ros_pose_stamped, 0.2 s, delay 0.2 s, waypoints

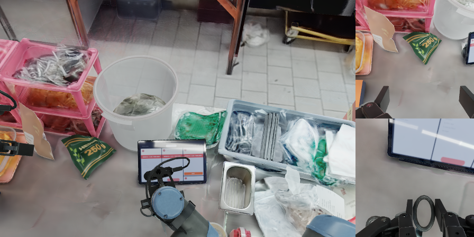R 432 23 73, 39 16 -91, 38 -92 0, 30. L 372 368 413, 46 -1 -89, 3 -100 2, 88. Camera 16 -93 1121, 58 8 -81, 14 -99 0
right_pose: {position: {x: 0.4321, y: 0.0228, z: 0.0730}, orientation: {x: -0.958, y: -0.192, z: -0.211, w: 0.041}}
right_gripper: {position: 0.0302}
left_pose: {position: {x: 0.3720, y: 0.3682, z: 0.4125}, orientation: {x: 0.972, y: 0.017, z: 0.235, w: 0.008}}
left_gripper: {position: 0.0876}

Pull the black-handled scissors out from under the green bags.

right_pose: {position: {x: 0.4253, y: 0.0279, z: 0.0550}, orientation: {x: -0.958, y: -0.192, z: -0.209, w: 0.039}}
right_gripper: {position: 0.0117}
